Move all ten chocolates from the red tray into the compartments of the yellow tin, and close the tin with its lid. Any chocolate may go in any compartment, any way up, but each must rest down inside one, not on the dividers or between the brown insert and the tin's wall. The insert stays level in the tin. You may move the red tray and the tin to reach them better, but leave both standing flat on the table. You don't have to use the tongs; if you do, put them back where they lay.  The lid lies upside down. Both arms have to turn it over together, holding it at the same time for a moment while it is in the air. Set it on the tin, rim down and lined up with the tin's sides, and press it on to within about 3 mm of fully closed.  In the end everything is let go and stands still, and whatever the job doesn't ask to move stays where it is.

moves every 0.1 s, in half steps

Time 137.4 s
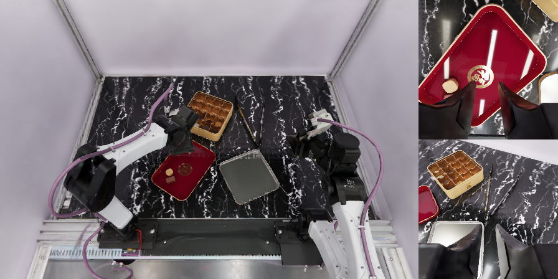C559 R565676357458524588590500543022 L474716362500591542597490522032

L440518460510454495508
L449522469510456495508
L453524477510462495506
L460522484510466497500
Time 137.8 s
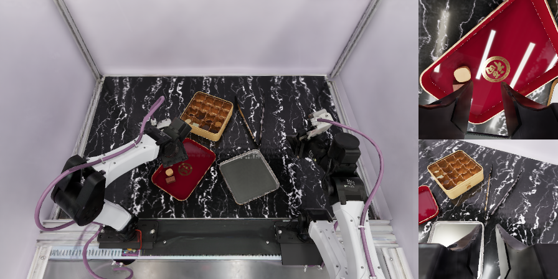C559 R565676357458524588590500543022 L468720354495591541592488537039

L467512493512472497500
L472508499512476499500
L474510501512478499500
L474510501510480501500
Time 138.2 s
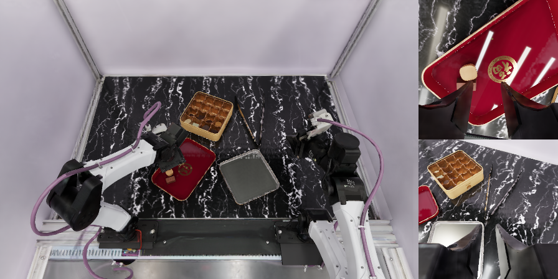C559 R565676357458524588590500543022 L466723352494591541589486544039

L474512501508480501500
L476510500510482501500
L476506502510484501500
L478508502508486503500
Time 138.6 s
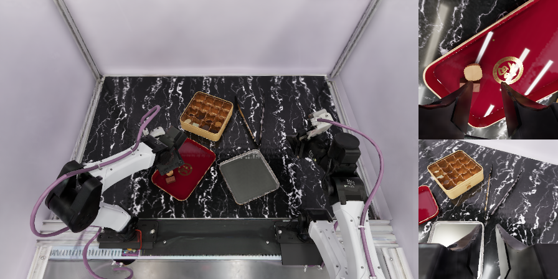C559 R565676357458524588590500543022 L464725350492591540587486548039

L481506506507488505500
L481506506507490505500
L481506506507490505500
L483506506507492505500
L483506506505492506500
L481506506505492506500
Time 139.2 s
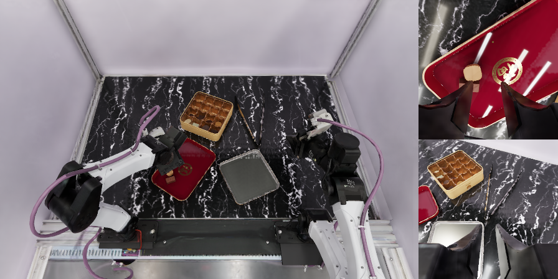C559 R565676357458524588590500543022 L464724351492591541586486549039

L480506504505492506500
L482506504505492506500
L488504503504494504500
L494498505
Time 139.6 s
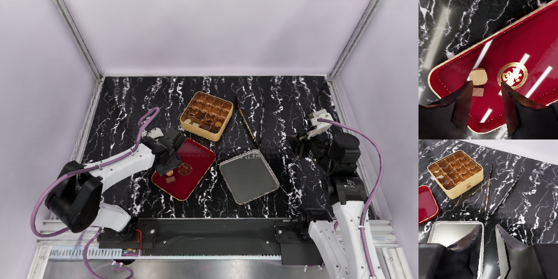C559 R565676357458524588590500543022 L462726351488590542585487551039

L498498504
hold
hold
hold
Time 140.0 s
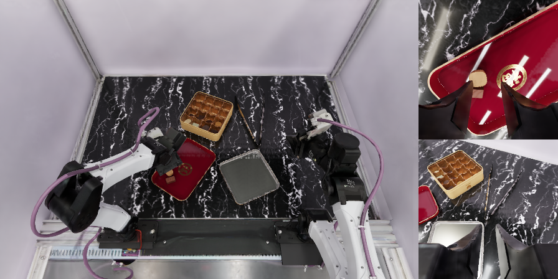C559 R565676357458524588590500543022 L462726352488590543585487552039

hold
hold
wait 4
L495512492494500503500
L489524489490498505500
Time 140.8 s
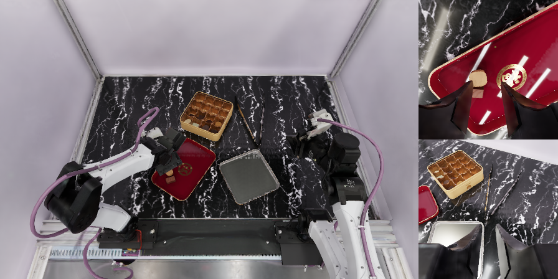C559 R565676357458524588590500543022 L462726351488590543584487552039

L487534487487498509500
L488540485483500510500
L490544483481500512500
L490542483481500512500
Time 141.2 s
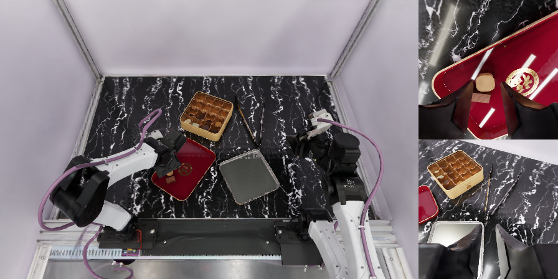C559 R565676357458524588590500543022 L460730350484592537584494553039

L495530486487502507500
L497520490490502505500
L499510494
L502508496
L502508496
L502508496
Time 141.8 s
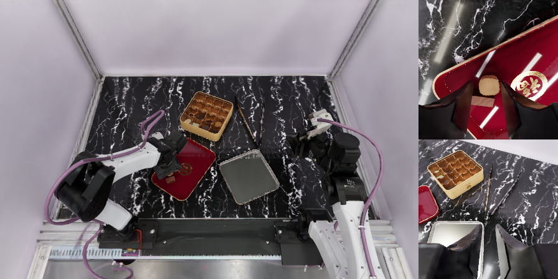C559 R565676357458524588590500543022 L459733349481592534585498553039

L502506496496502502494
L502502498498502500494
L502500498498502500488
L502498498500502500488
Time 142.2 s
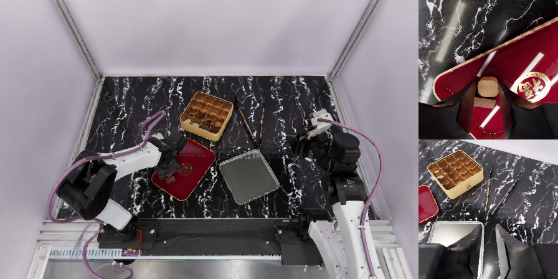C559 R565676357458524588590500543022 L459734349481593533585499553030

L504498500500500500488
L502498498500500500488
L502498500500500500494
L500498500500500500494
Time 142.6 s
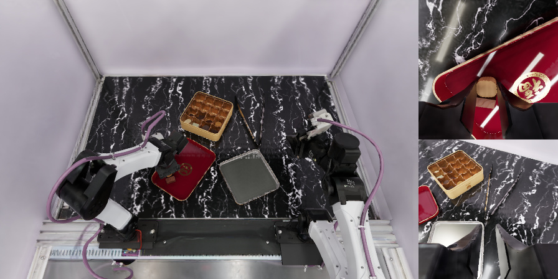C559 R565676357458524588590500543022 L459734349481593533585499553027

L502476500500500498494
L502454502502500498504
L510416515506508497500
L517382532510516495500
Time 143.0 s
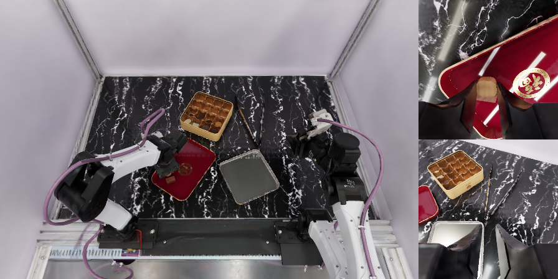C559 R565676357458524588590500543022 L459729349481592533585499552027

L530374557512530497500
L533382569510542503500
L532422573507544505500
L530454575503544508500
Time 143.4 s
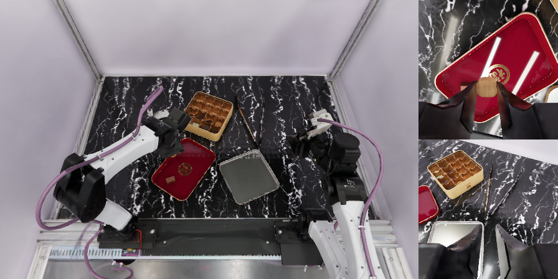C559 R565676357458524588590500543022 L465712361488590543592494538027

L532476575503542508500
L539484582504540504500
L546480594512540499500
L551480603516538494500
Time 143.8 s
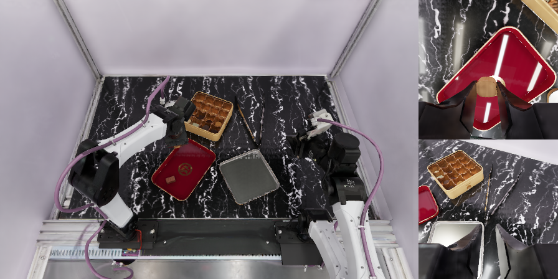C559 R565676357458524588590500543022 L469712370491590543598500521027

L541480582516530494500
L545478584515530492500
L547478590515530492500
L553476605517534492500
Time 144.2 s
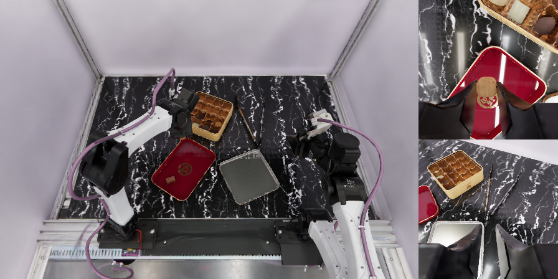C559 R565676357458524588590500543022 L474713380497589546600500508027

L543478586515526492500
L543480584515528492500
L545476588517530494500
L553476605519534492500
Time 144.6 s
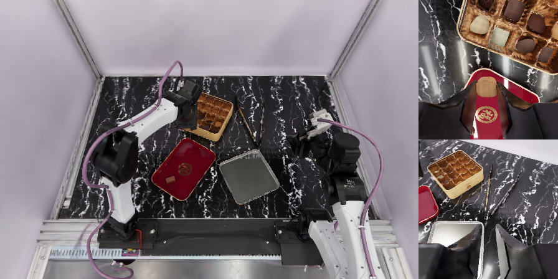C559 R565676357458524588590500543022 L479713391502588548600500496027

L543476586517526492500
L543478584517528492500
L543476588517530492500
L553474605519534492500
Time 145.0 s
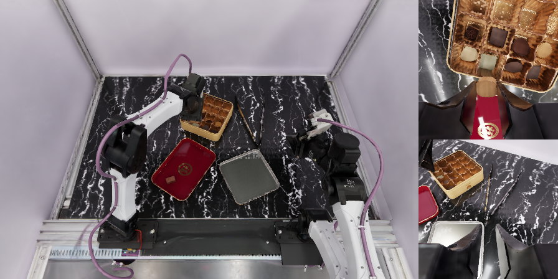C559 R565676357458524588590500543022 L484714401509586550599500484027

L543476586517526492500
L538482577516526494500
L535482567514526495500
L538480573515526492500
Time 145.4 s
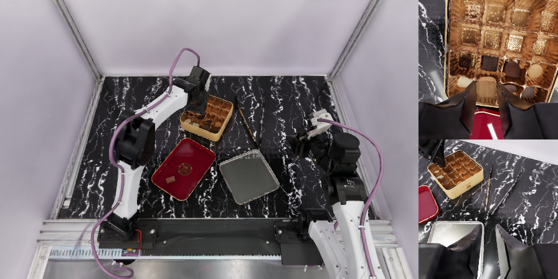C559 R565676357458524588590500543022 L489715411514584552596500473027

L531484565513522493500
L523486552512520495500
L520480542511516493500
L520480536511514493500
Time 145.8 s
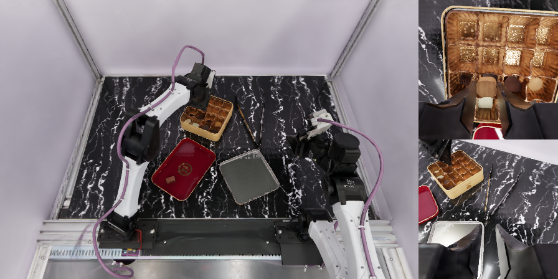C559 R565676357458524588590500543022 L491716416518583552594501466027

L520480534509512493500
L520480538509510493500
L518482538509510493500
L515486533509510493500
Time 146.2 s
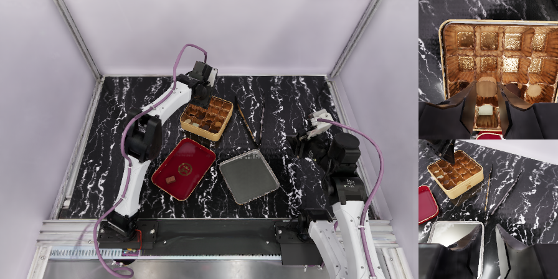C559 R565676357458524588590500543022 L493717420520582553593501463027

L513486529508510495500
L513484527507508493500
L513480525509508493500
L510478519507506493500
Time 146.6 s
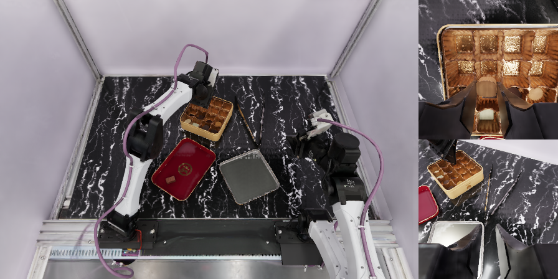C559 R565676357458524588590500543022 L493718421521583552592501461027

L508476519507504493500
L508476519507504493500
L508476519507504493500
L508480515507504493500
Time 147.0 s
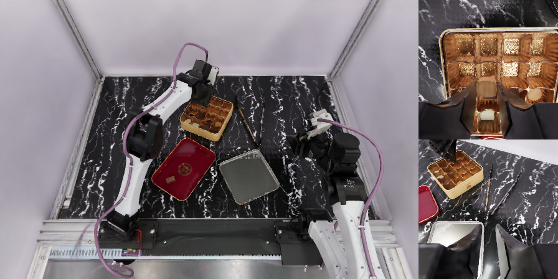C559 R565676357458524588590500543022 L494716422523582553592501460027

L505488512506502495500
L505494508
L507494507
L505494506
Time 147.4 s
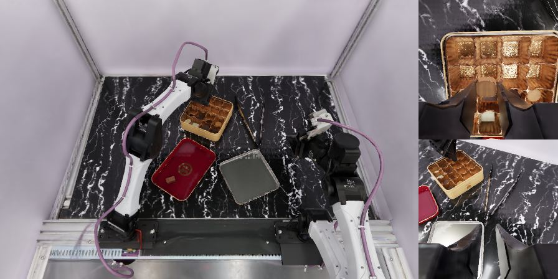C559 R565676357458524588590500543022 L494715423524581554591500459027

L502496504
hold
hold
hold
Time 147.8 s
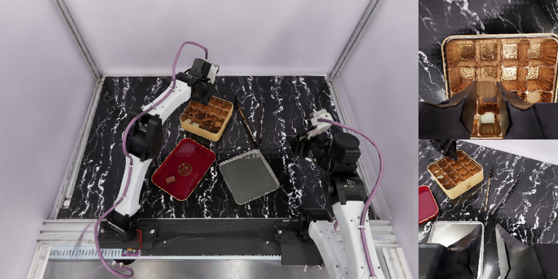C559 R565676357458524588590500543022 L494715423525580555591500459027

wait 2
L499520488494500503500
L498540478488502505500
L498550478486502505500
L496558476487502507500
L496566476485500508500
L496572476483500508500
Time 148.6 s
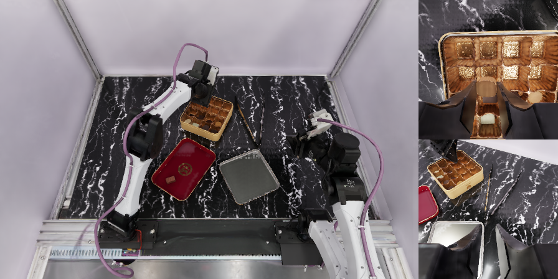C559 R565676357458524588590500543022 L494718423524581553591500459027

L497550488488500505500
L498528496494500503500
L500514496
L502508496
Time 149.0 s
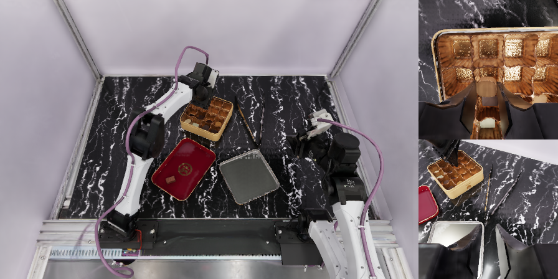C559 R565676357458524588590500543022 L494721422523583551591500459027

L502508496
L504508496
L504508496498500502514
L502508496498500502505
L500508496
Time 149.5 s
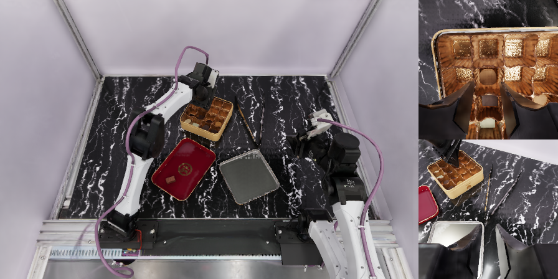C559 R565676357458524588590500543022 L494721422523583551591500459034

L498508498498500502495
L498508498
L498506498
hold
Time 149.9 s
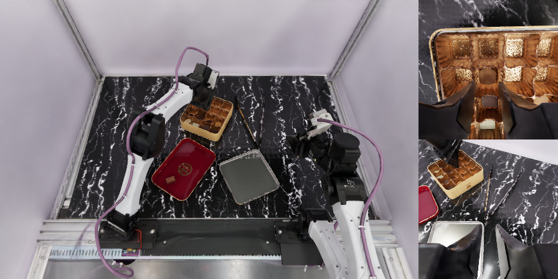C559 R565676357458524588590500543022 L494723422523583551591500459032

L500480498
L500460500
L492416479504506498500
L486378459510512497500
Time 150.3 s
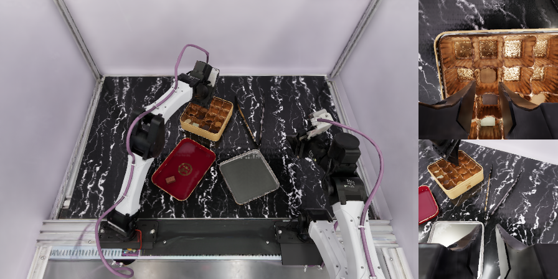C559 R565676357458524588590500543022 L494719422523583551591501458032

L472398426508520499500
L466410407510524501500
L466436405510528501500
L473466412510530501500
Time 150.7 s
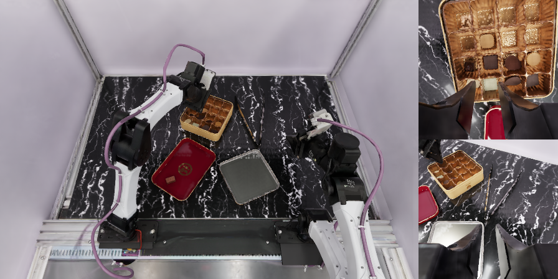C559 R565676357458524588590500543022 L487710409525583549586503450032

L479488418508530501500
L479496418506532501500
L481492417508532499500
L481486417510532499500
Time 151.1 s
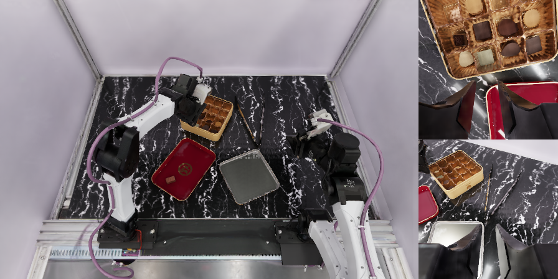C559 R565676357458524588590500543022 L482713395528585544579505439032

L481484417510532497500
L483486415510534499500
L483490413508534499500
L481496411506534499500
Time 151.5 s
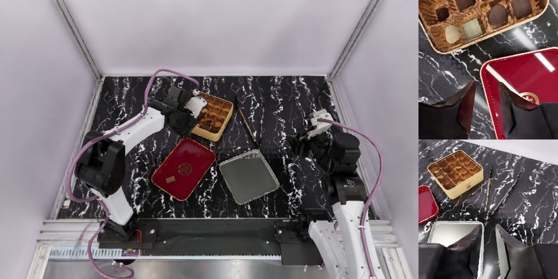C559 R565676357458524588590500543022 L477713382533585542570508429032

L481500410504534500500
L482502407504534500500
L480504406504534502500
L480508406504534502500
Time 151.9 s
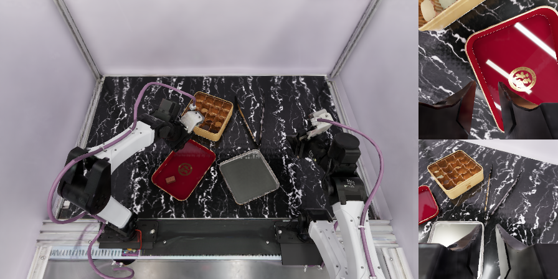C559 R565676357458524588590500543022 L472714369536585538560510421032

L480514404502534502500
L478520402500534502500
L480530408498534502500
L483534415496532502500
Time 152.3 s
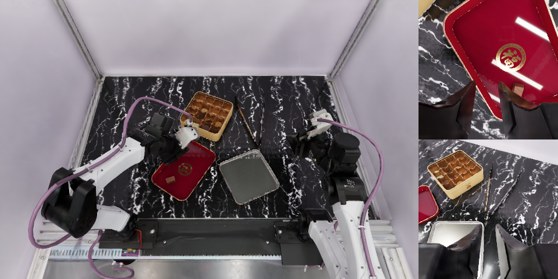C559 R565676357458524588590500543022 L468716358539585535548513413032

L486536425494528503500
L489534435494524503500
L492528444494520503500
L495526452494516501500
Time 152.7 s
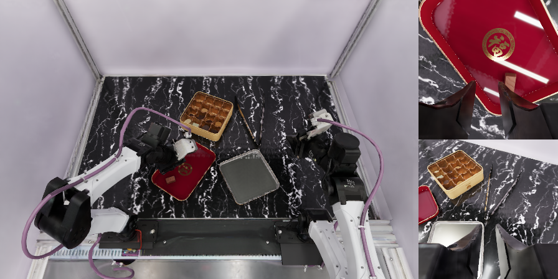C559 R565676357458524588590500543022 L466720351540586531540514409032

L496524458494514501500
L496524460494514499500
L498522464496512498500
L499520466496512498500
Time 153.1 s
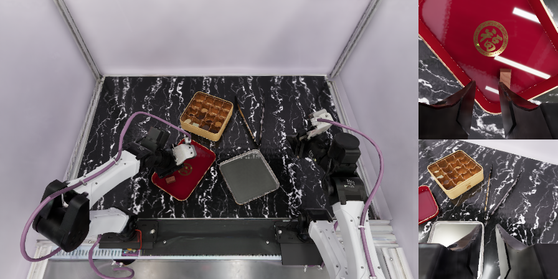C559 R565676357458524588590500543022 L464723348540587529536514408032

L501518470496510498500
L503516474496508496500
L504516478494508497500
L506514479496506496500
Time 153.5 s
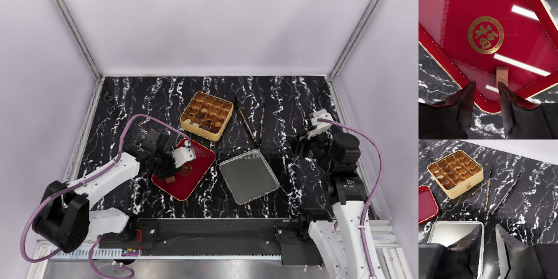C559 R565676357458524588590500543022 L464724347540587527534513407032

L506510481496506496500
L504510481496504496500
L504510481496504496500
L504510481496504496500
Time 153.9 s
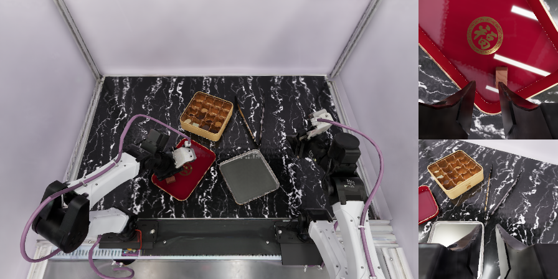C559 R565676357458524588590500543022 L464725346541587527534513407032

L504508483496504498500
L505502489
L504498496
hold
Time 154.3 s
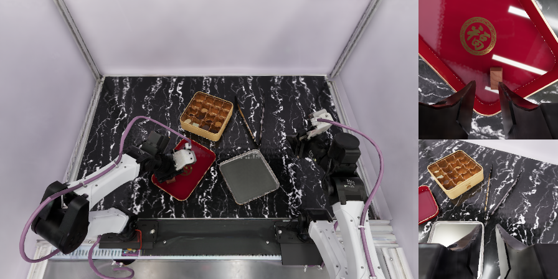C559 R565676357458524588590500543022 L465726344542587525532512406032

hold
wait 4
L510494503502504500500
L523486508504508498500
L521498504498508500500
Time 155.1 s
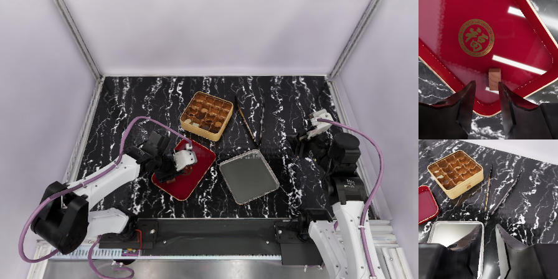C559 R565676357458524588590500543022 L466726344542587524531511405032

L515510505492504505500
L507520505489502507500
L504522504489500507500
L505518506489500507500
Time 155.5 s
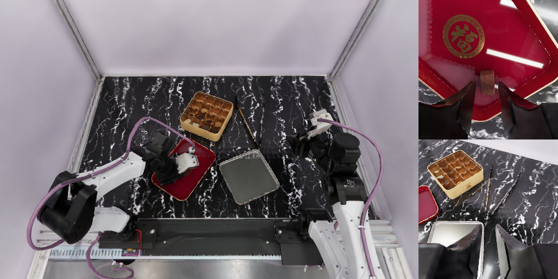C559 R565676357458524588590500543022 L465731342539591516529505404032

L505518506489500507500
L500518500490500505500
L498512498494500503500
hold
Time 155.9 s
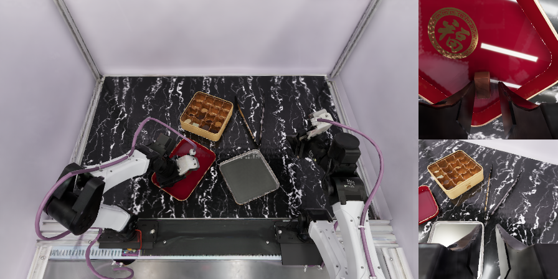C559 R565676357458524588590500543022 L464734340536593511529500404032

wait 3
L502500504500500500494
L502500504500500500494
L502500504500500500488
L500500504500500502488
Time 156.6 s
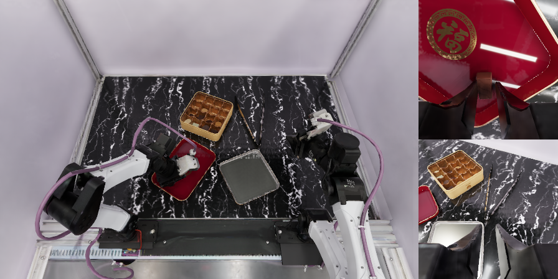C559 R565676357458524588590500543022 L465734340536593510528500404022

L500500504500500502488
L499500506502498502489
L499500506502498502494
L499500506502498502494
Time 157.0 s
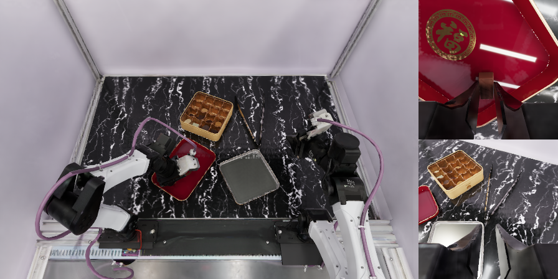C559 R565676357458524588590500543022 L465734340537593510528499404019

L499478508502498502494
L499458508504498502504
L502422520506494499500
L505390532508488497500
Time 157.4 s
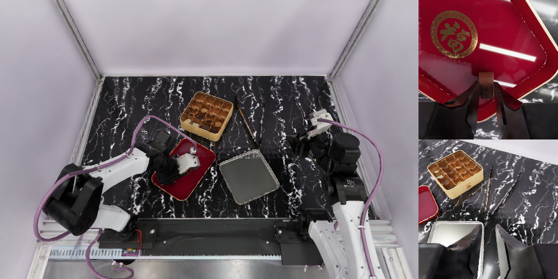C559 R565676357458524588590500543022 L466730341537592511528500404019

L508374554508476495500
L507378564506466495500
L501412570500460498500
L499446572498460498500
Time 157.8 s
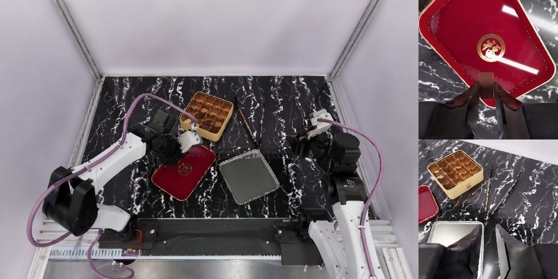C559 R565676357458524588590500543022 L470713353540589521539504408019

L499468570496462498500
L502478578500464498500
L509476590504464496500
L512478597507466493500
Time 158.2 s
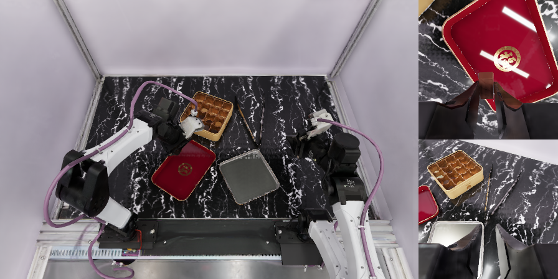C559 R565676357458524588590500543022 L471712363537590523551501414019

L515480603511466493500
L515478609513466491500
L517476611515466490500
L518474615515464490500
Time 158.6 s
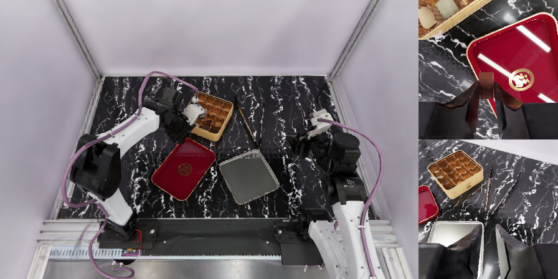C559 R565676357458524588590500543022 L474714376536589529561501421019

L516474615515464490500
L516474613515464490500
L514472615515464490500
L514472615515464490500
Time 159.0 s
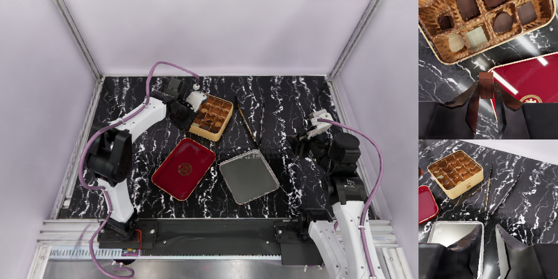C559 R565676357458524588590500543022 L478714391534587536571501429019

L514472613515464490500
L514472613515464490500
L511474611515464492500
L510472614515464492500
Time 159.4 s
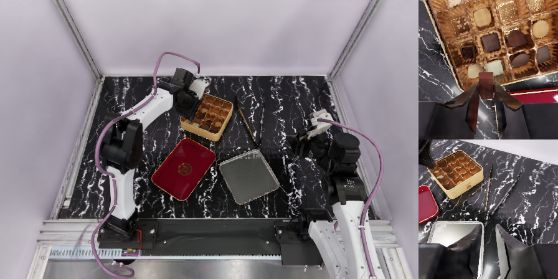C559 R565676357458524588590500543022 L482715406532585543579501439019

L507476604513466493500
L503480590513468493500
L498482575509472493500
L496482561510474495500
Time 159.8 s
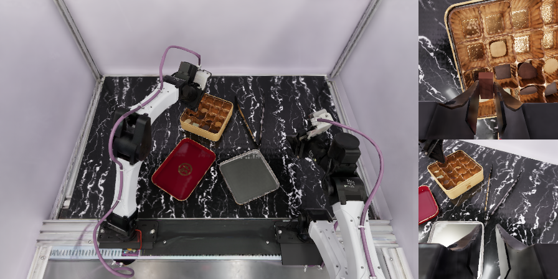C559 R565676357458524588590500543022 L485716417530582548585500447019

L496478557510478495500
L490476541508480497500
L490476537508482497500
L487478531508484497500
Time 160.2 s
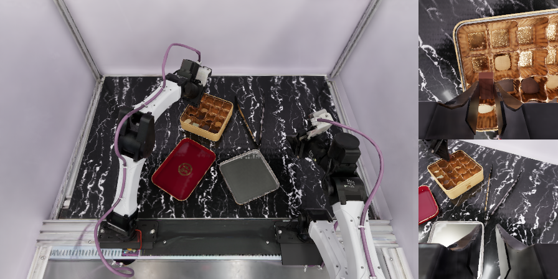C559 R565676357458524588590500543022 L486717422529581551587500451019

L487480531506484497500
L489482533506484497500
L490482537508484497500
L487482531508484499500
